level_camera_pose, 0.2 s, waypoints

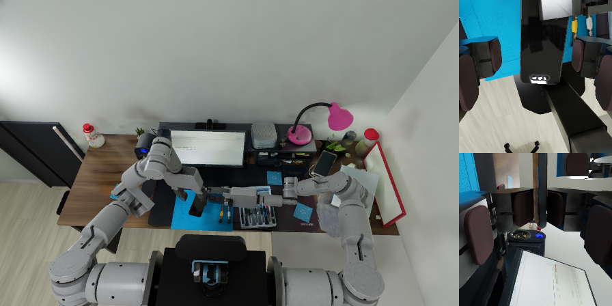R -135 1188 561, -99 4 11, -4 -100 2, 16. L -157 1143 514, 14 99 0, 95 -13 -27, 95. Camera 1334, 1 82 57, 100 -1 0
R466797390401504511496400502016 L461786378514599500595487473095

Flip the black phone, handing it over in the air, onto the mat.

R467797391401504512496400502016
